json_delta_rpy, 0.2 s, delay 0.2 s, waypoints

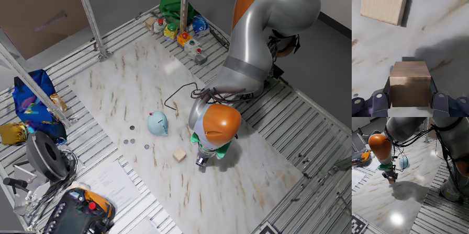R 516 169 70, 1 0 -100, -95 -31 -1, 49. Camera 842 320 1121, -31 -33 -89, -76 65 2

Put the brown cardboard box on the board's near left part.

{"arm": {"position": {"x": -118.1, "y": 43.8, "z": -26.0}, "rotation": {"roll": -0.2, "pitch": 0.7, "yaw": 9.1}, "grip": 0.10}}
